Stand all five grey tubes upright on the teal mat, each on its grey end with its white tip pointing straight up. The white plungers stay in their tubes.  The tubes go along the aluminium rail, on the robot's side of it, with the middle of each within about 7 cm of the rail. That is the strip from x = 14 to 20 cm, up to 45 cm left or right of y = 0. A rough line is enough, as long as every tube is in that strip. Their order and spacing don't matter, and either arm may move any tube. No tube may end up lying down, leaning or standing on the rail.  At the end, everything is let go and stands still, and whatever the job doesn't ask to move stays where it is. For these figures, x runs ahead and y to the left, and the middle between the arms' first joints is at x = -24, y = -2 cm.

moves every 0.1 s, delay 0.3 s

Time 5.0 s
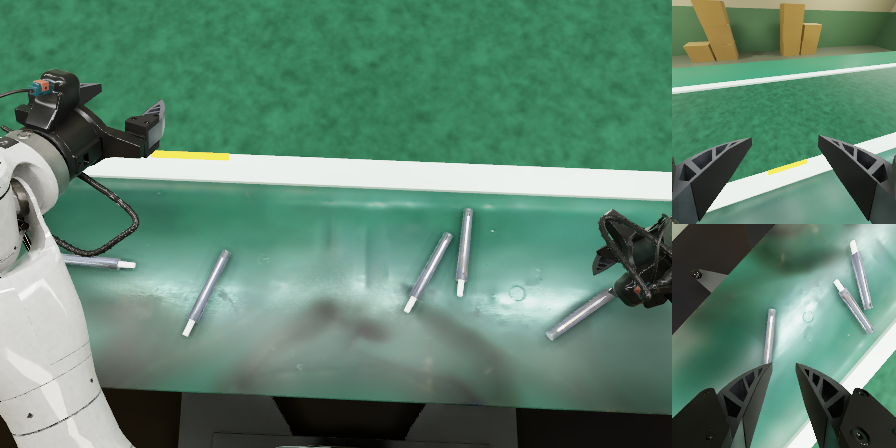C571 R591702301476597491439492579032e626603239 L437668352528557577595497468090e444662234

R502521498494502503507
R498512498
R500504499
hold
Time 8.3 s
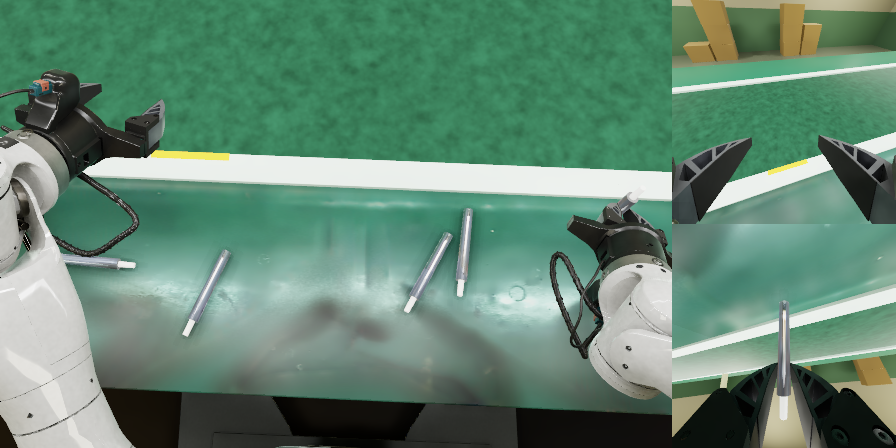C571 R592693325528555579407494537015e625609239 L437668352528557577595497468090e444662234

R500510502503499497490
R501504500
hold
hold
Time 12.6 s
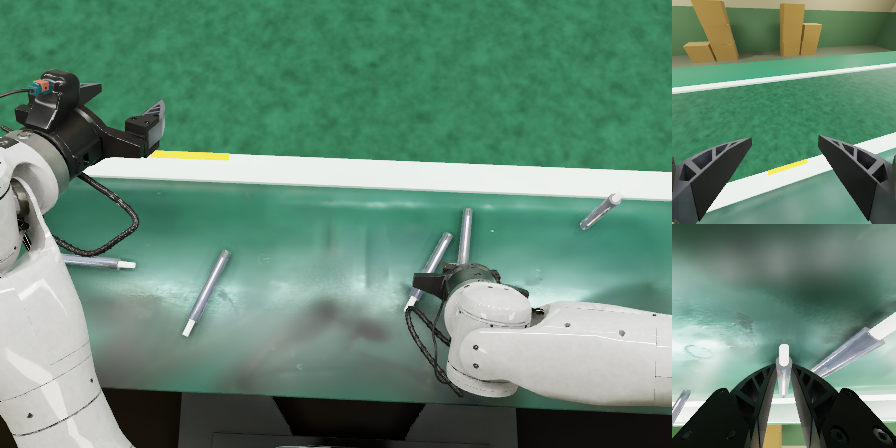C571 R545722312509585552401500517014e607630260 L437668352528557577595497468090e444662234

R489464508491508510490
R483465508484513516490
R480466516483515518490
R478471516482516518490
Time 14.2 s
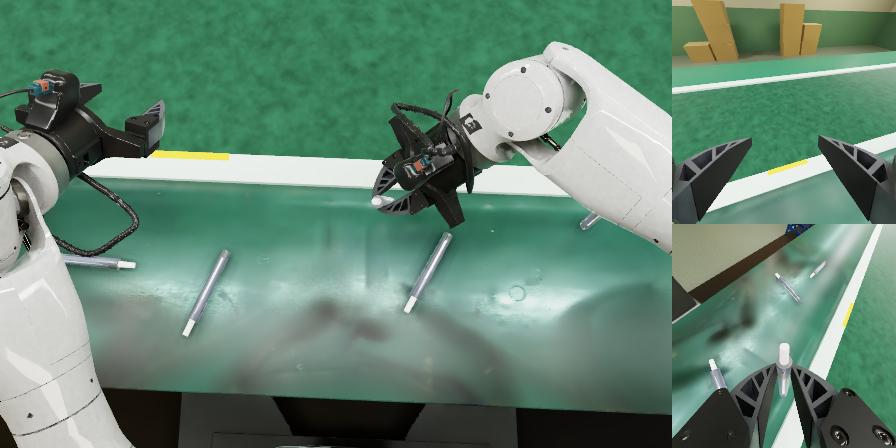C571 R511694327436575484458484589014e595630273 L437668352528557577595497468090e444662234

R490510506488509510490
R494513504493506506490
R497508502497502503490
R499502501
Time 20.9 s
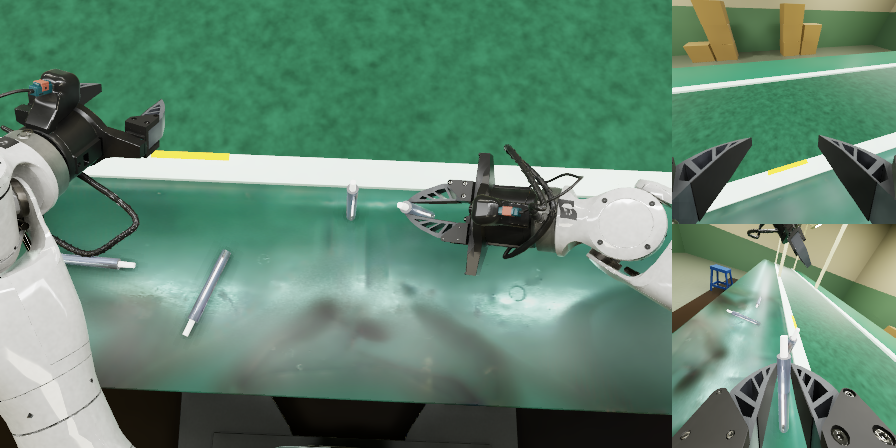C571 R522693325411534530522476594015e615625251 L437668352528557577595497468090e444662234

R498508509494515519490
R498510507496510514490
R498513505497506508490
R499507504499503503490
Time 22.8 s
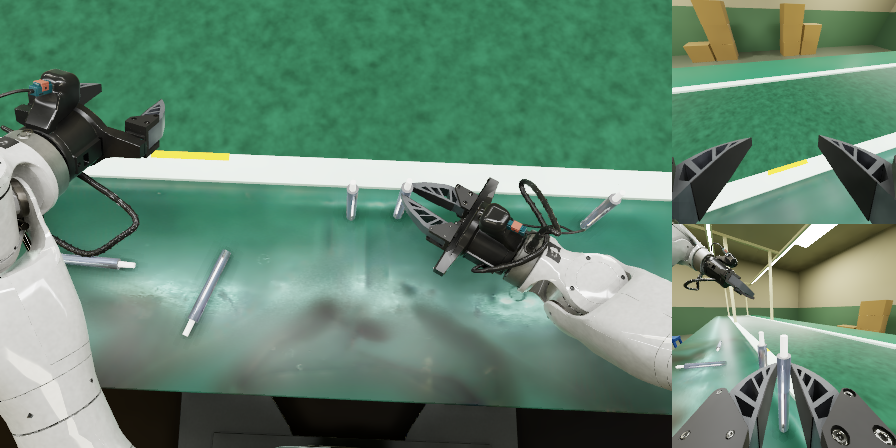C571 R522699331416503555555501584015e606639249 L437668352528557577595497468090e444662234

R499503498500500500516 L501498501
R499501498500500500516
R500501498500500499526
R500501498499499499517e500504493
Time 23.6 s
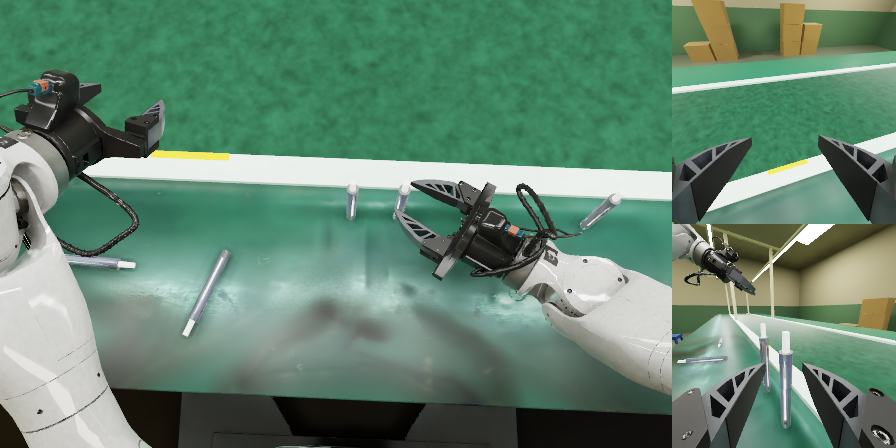C571 R523701330416503554555501584045e607639246 L437668350528557577595498468085e448663232

R526460484 L511536443491502503482
R515458490 L511536442491502503488
R506466495 L511536441491502503483
R503475498 L510536441491502504488
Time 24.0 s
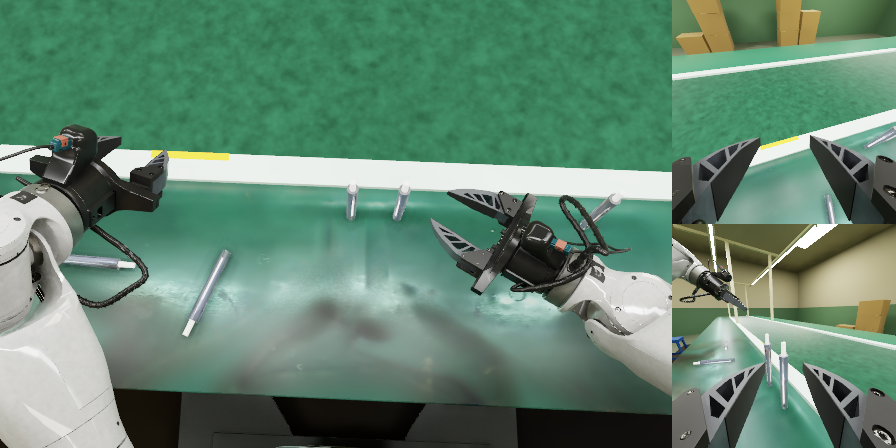C571 R535690322417504555555501583045e615630240 L440679333527564572594499465063e454661218

R500488499 L511538441490501504493
R500495500 L512540443490502503500
L512540452490502503500
L511540460490502503500e500481472
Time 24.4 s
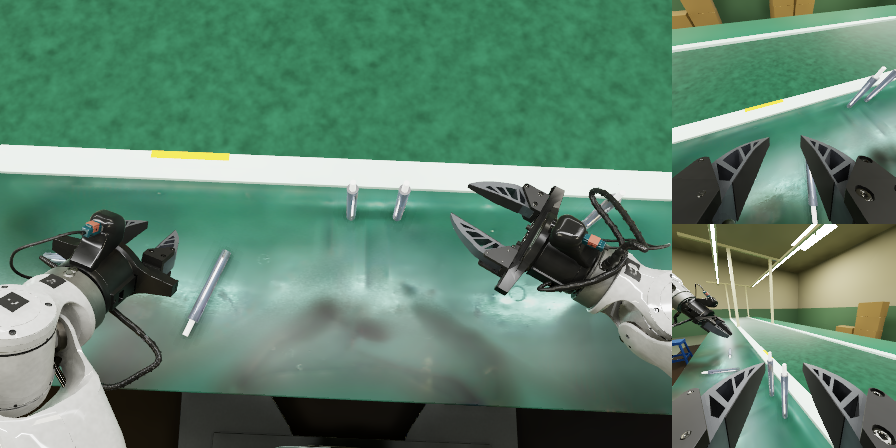C571 R537680321416503555555501584045e621622237 L444692311525573563593501463047e461655199

L510533478493502502500e493490484
L506527489495502501500
L503514498
L501505500
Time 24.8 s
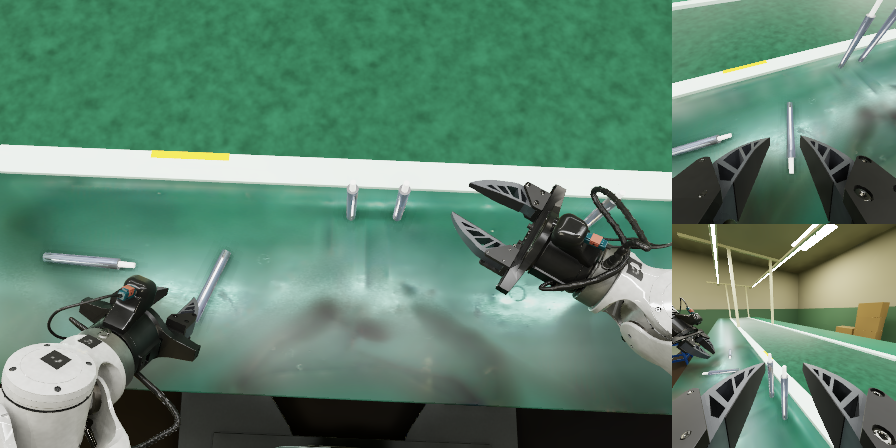C571 R537680321416503555555501584045e621622237 L447707296523581554592500460046e464648189

hold
hold
hold
hold
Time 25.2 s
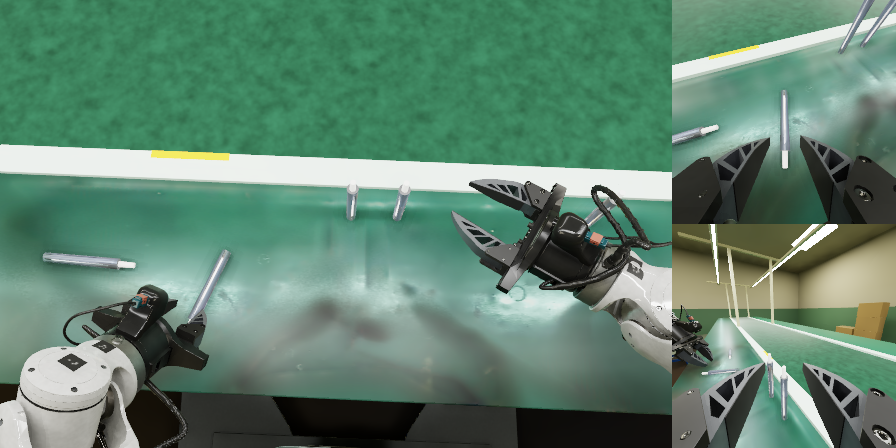C571 R537680321416503555555501584045e621622236 L448710295524582553591499460046e463648188

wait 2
L502511507500499501494
L505522514500499501494
L508523516500499499489
L506519515500499499492e494508511
L504513510500499500493e492505506
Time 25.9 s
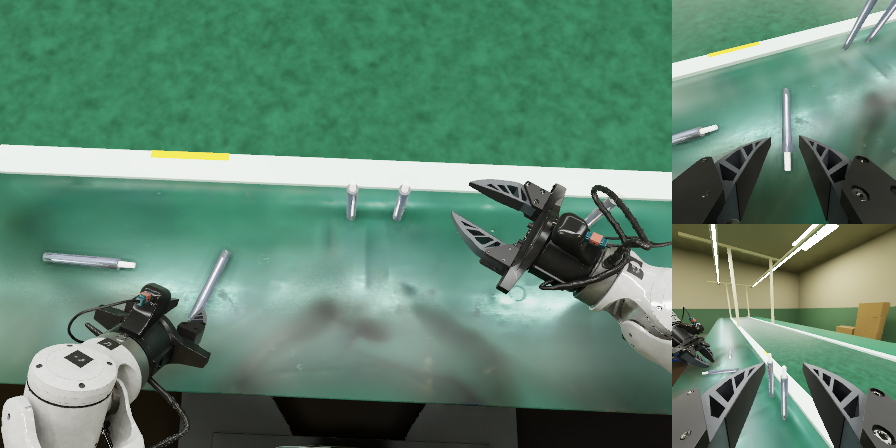C571 R537680321416504555555501584045e621622236 L449715298522582552592501460041e463649190

L503509506
L502504503500500500467
L501501501500500499469
L499500500500500500483
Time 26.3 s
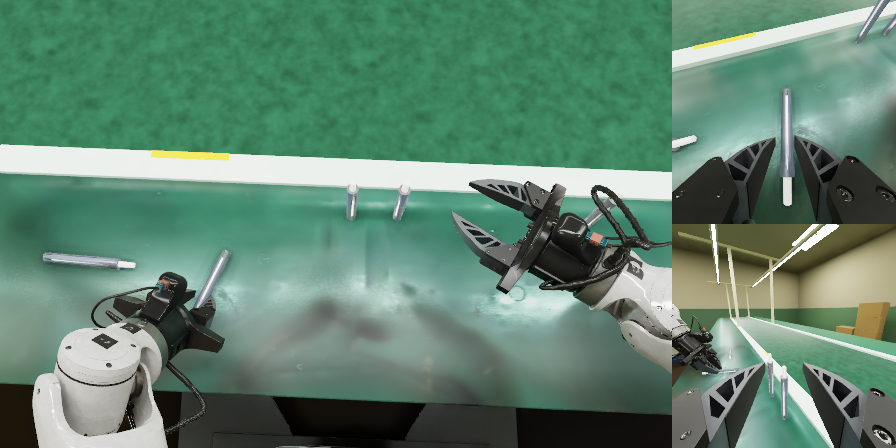C571 R537680321416504555555501584045e621622236 L451721302522582553592501461031e462652193

L499500500500500500486
L497486502500502502486
L494472503499504504486e480500496
L488467509498511513490e461503501
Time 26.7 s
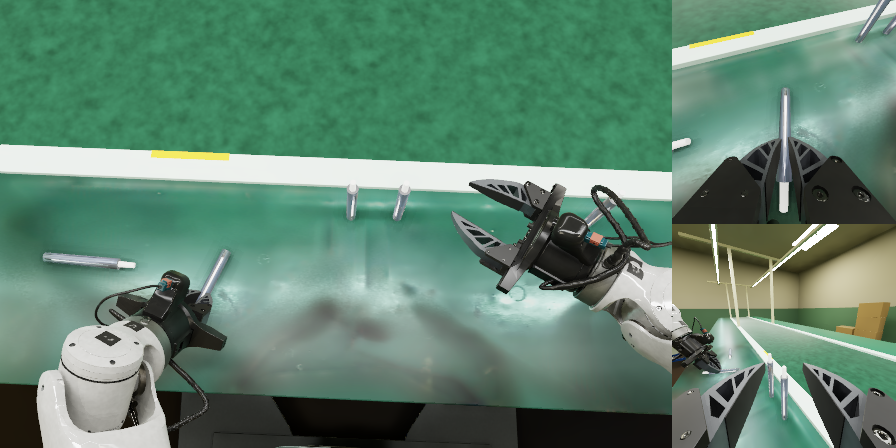C571 R537680321416504555555501584045e621622236 L451721302522582553592500461014e460652194

L483471511497518521490
L481474515497521523490
L480477516497522524490
L477480518497522524490e447500530
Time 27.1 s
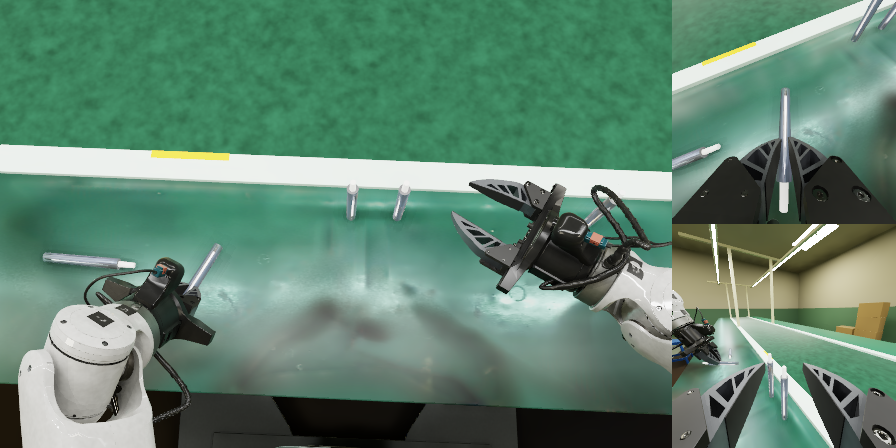C571 R537680321416504555555501584045e621622236 L446711304515587546584513448014e448653196

L475481519496521524490e452497534
L473483521496520523490
L472486522497521524490
L470488521496521524490
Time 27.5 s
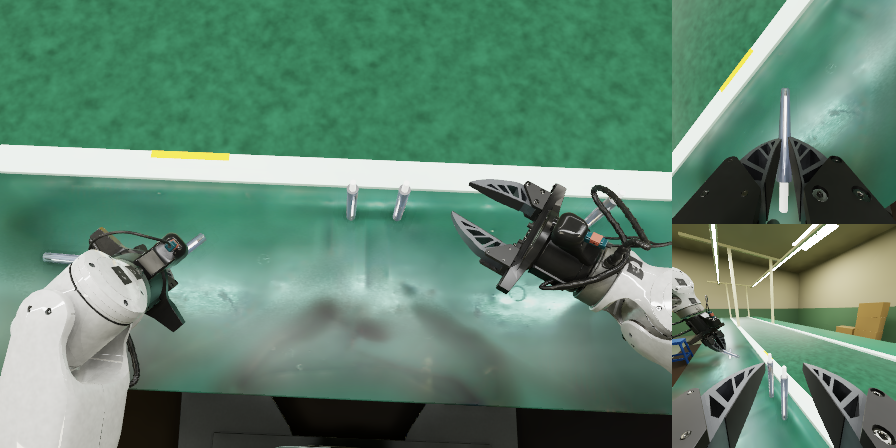C571 R537680321416504555555501584045e621622236 L437704310497592539556534425014e426652207

L470490520496521524490
L469491522496520524490
L470494520495520524490e468476529
L471495520496520524490e471475526
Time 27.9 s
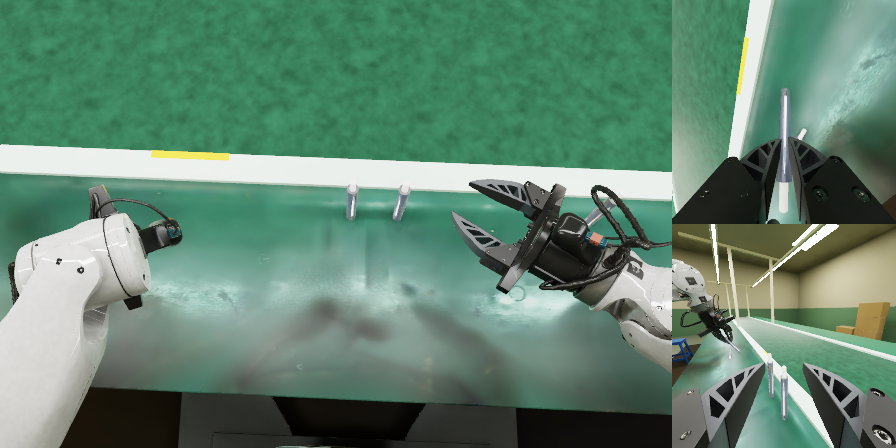C571 R537680321416504555555501584045e621622236 L426699319477589539517543411014e410647220

L469495520496520524490
L473498518496520523490
L474499518496520524490
L477502515495520524490
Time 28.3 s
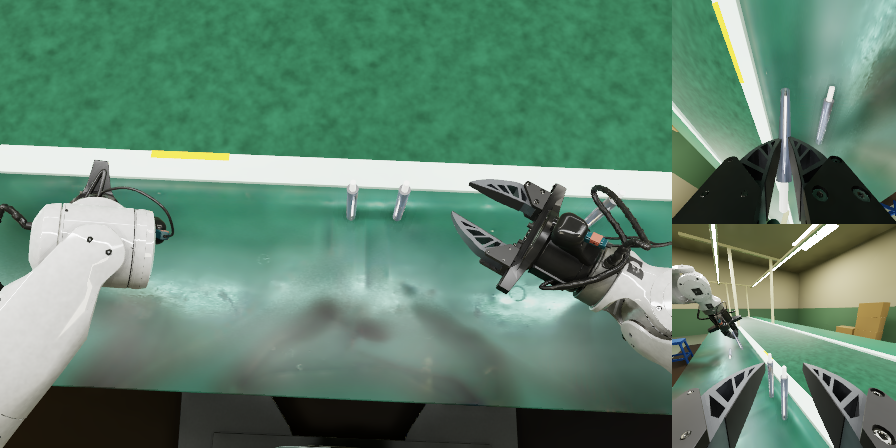C571 R537680321416504555555501584045e621622236 L414698327460581543476536410014e400639230

L480503514496519523490
L483505511496518521490
L485507508496516519490
L489509506497511513490
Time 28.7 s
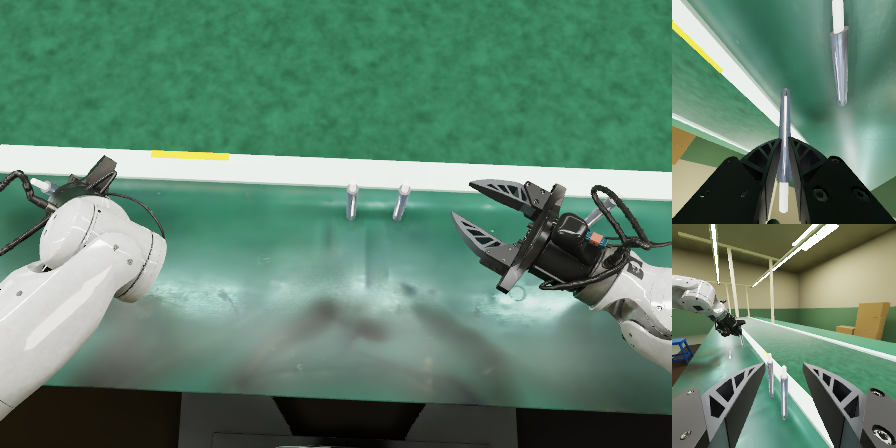C571 R537680321416504555555501584045e621622236 L405698334448566554440517422014e396635235

L492512504498506508490
L496507503499503503490
L500503501
hold
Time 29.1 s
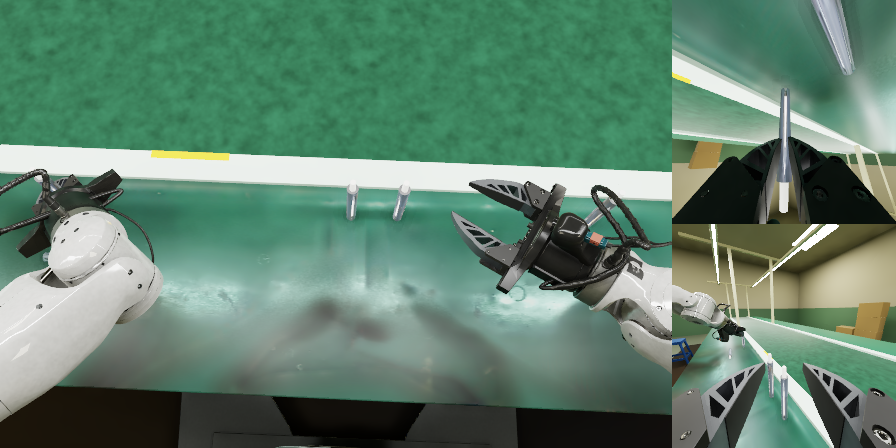C571 R537680321416504555555501584045e621622236 L400701337445557561426500433014e395633236

hold
hold
L500502500501500499506
L499506498502500499500
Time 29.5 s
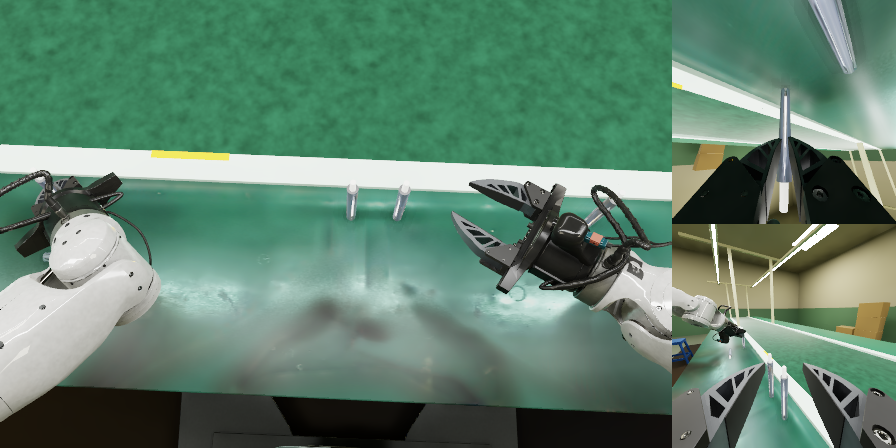C571 R537680321416504555555501584045e621622236 L400702337445558561425500433014e395633236

L498508497
L499508497
L501505499500500499516
L501502499500500499516
L500501499500500500526
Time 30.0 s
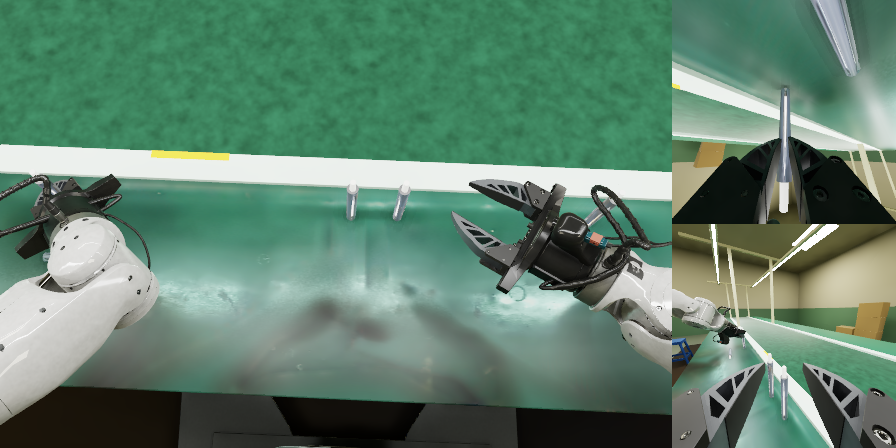C571 R537680321416504555555501584045e621622236 L399704337446557562425501434014e395633236

L500501499500500500517
L509493489500499500509
L517485480
L525481474495494490500
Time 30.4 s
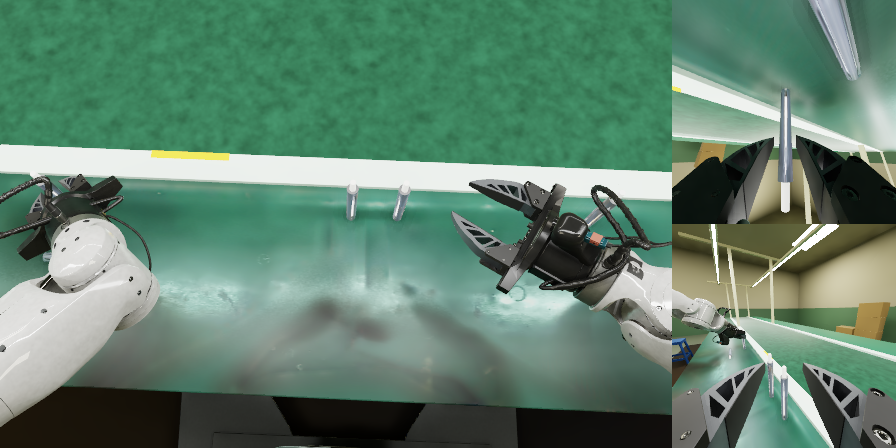C571 R537680321416504555555501584045e621622236 L399704337446557562425502434044e395633235

L526481469491487482500
L521483478491484480500
L516492483491484480500
L513497488491483478500
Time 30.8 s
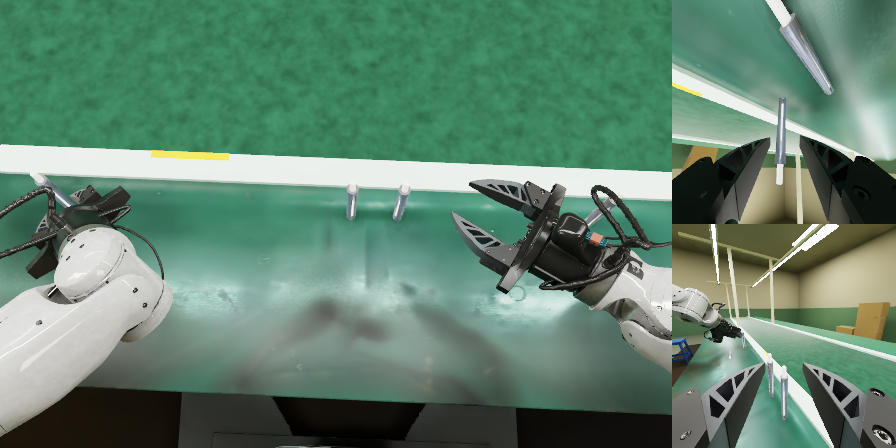C571 R537680321416504555555501584045e621622236 L407698326448569551434506425045e394631234

L512501489490482477500
L507506491489481477500
L505510492489481477500e497494510
L502513495490483479500e497494510
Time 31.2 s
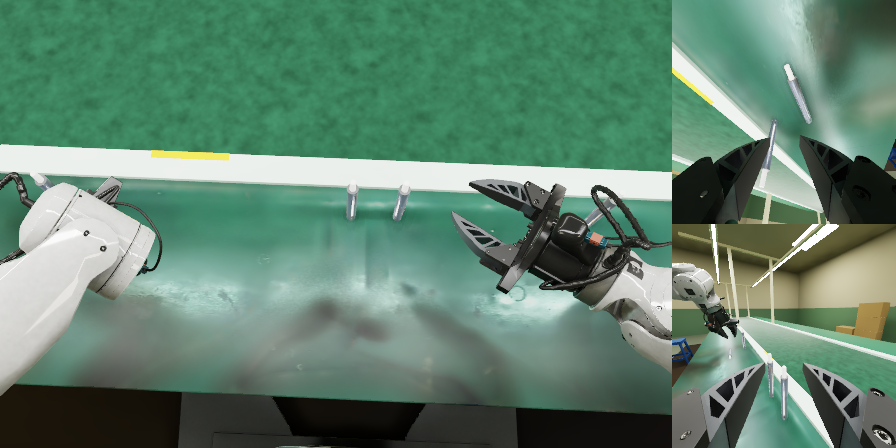C571 R537680321416504555555501584045e621622236 L413698318464589526457509410045e394631235

L498514499491485482500
L498517500494489488500
L500519500496493492500e499498506
L502512499498497496500e496493505
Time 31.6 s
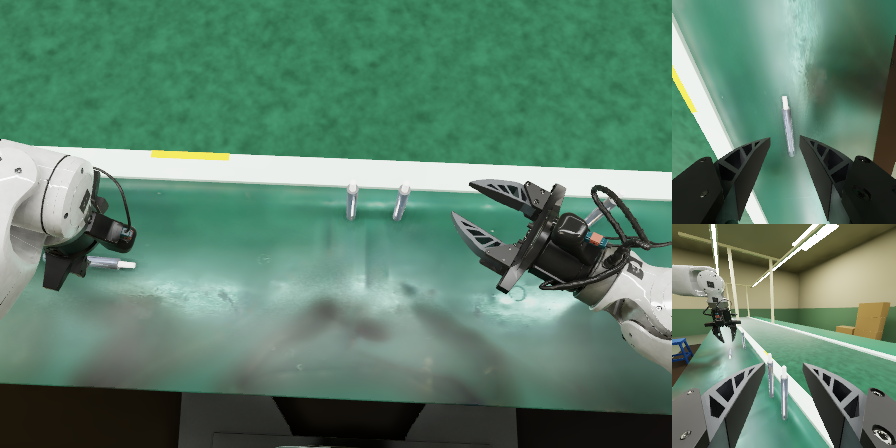C571 R537680321416504555555501584045e621622236 L415704315490599504482502402045e394631238

L496503500
hold
hold
hold
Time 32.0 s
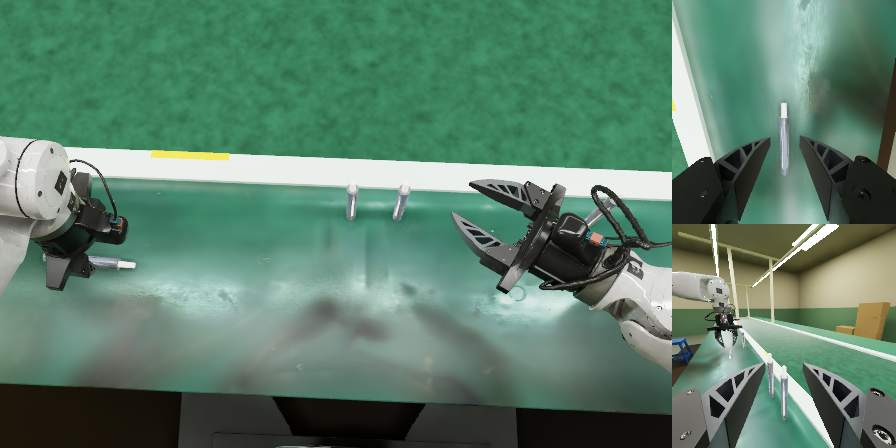C571 R537680321416504555555501584045e621622236 L415708314497600500488500401045e394631240

L500513501500500500495
L499526501500500500495
L501529499500499499489e502502504
L501525499500499500492e500499505
L497516499500500501493
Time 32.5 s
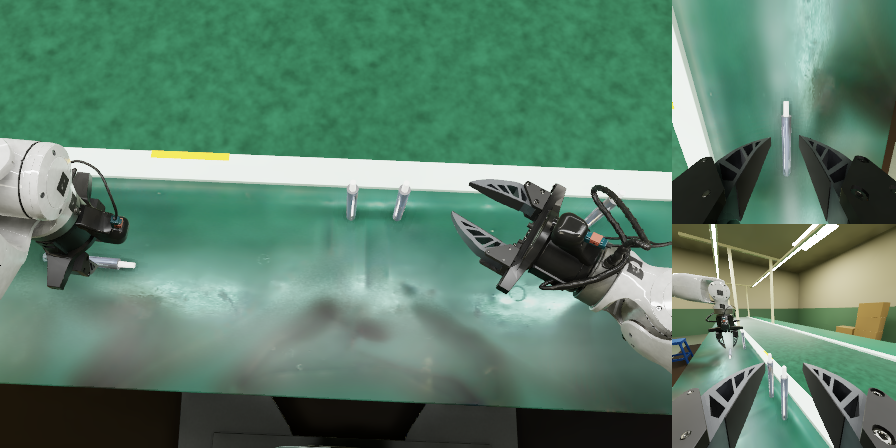C571 R537680321416504555555501584045e621622236 L415713315496600501488500401041e395631241

L499511500
L501506500500500500467
L502503500499500500469e497495505
L501500501500500500483e495492505
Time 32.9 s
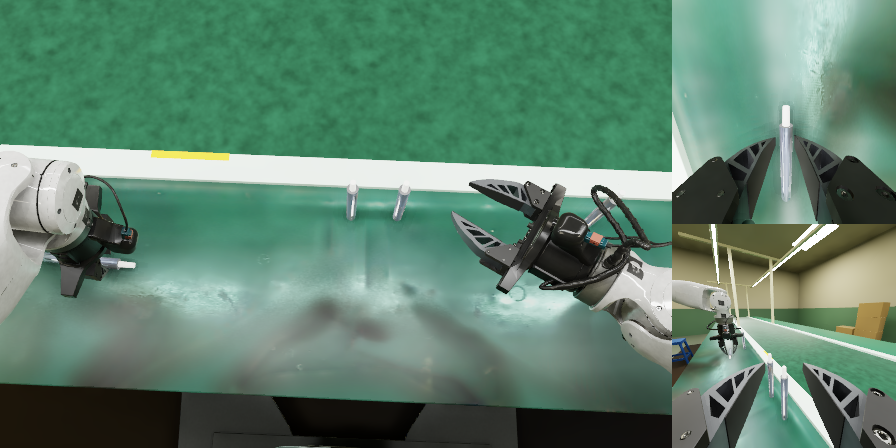C571 R537680321416504555555501584045e621622236 L415721315496600501489501401031e395632242

L499500500500500500486
L501485500501499497486
L504470502501498495486
L507463506505494486490
